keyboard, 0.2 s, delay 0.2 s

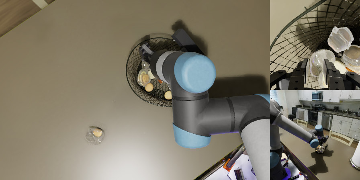R 45 945 196, -27 93 27, 66 38 -65, 24. Camera 1004, 0 99 13, 100 0 0

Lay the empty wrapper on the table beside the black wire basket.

-
